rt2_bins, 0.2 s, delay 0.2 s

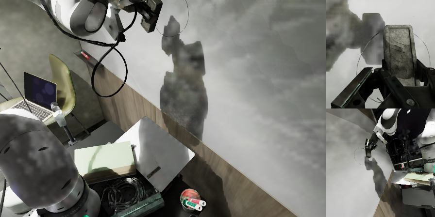R 508 185 515, 81 23 -54, 4 89 45, 49. Camera 31 -362 757, 50 51 -70, 71 -70 0

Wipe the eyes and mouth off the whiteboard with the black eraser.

0 124 127 129 128 127 129 227
